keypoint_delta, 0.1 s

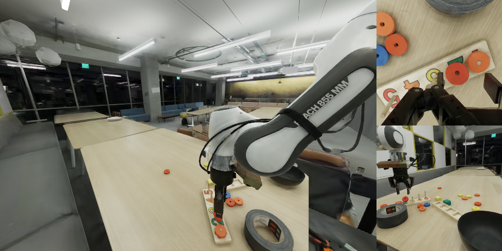R 107 383 329, 2 100 -3, -35 -2 -93, 54. Camera 460, 0 25 97, 100 1 0

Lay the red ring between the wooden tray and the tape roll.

R497504503493499503498502511
